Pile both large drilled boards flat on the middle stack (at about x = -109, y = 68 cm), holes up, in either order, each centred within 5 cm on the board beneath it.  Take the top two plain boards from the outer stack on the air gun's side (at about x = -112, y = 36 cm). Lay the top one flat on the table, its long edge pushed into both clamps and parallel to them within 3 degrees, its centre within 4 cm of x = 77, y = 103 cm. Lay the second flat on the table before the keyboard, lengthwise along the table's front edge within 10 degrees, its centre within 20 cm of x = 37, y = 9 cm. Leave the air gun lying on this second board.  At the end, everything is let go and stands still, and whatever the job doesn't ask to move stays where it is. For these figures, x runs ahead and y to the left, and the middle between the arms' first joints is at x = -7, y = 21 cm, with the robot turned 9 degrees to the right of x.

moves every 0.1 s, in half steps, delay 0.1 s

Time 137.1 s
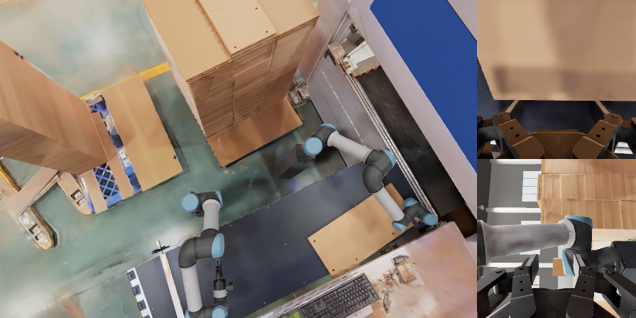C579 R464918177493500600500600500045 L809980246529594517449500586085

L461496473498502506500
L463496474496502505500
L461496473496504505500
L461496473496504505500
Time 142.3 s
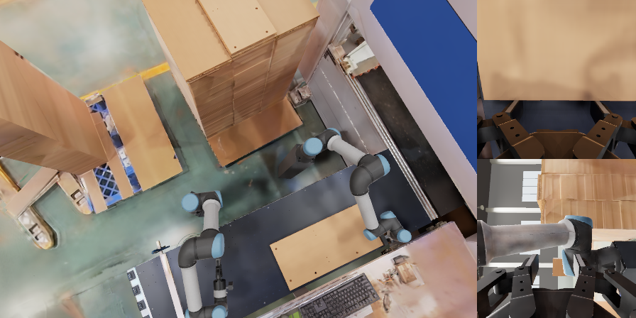C579 R464918177493500600500600500045 L744981211503600502460499592085

L460494481
L466494483
L466494483500504500500
L464492483
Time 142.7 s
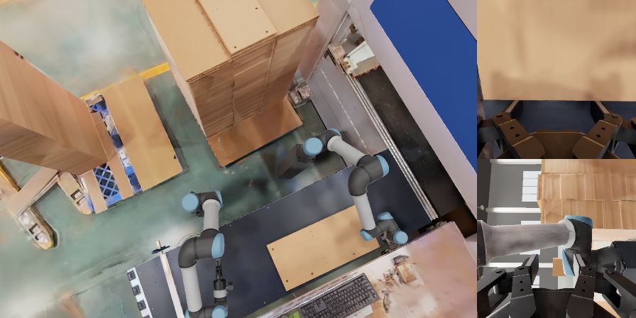C579 R464918177493500600500600500045 L739981209503600502461499592085

L458492480
L459494483
L459494483497502501500
L459494483
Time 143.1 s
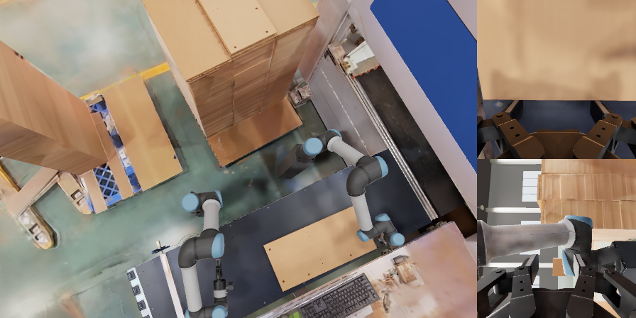C579 R464918177493500600500600500045 L733981207503600502462499593085

L458494480497504501500
L464492483
L466492483
L463492485
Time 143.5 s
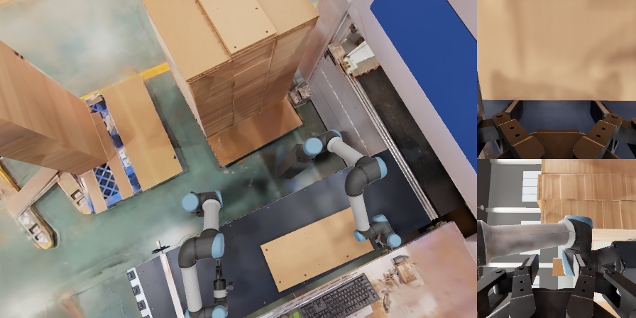C579 R464918177493500600500600500045 L728981204503600502464500593085

L459494483500504500500
L459494483
L459494483
L459492483
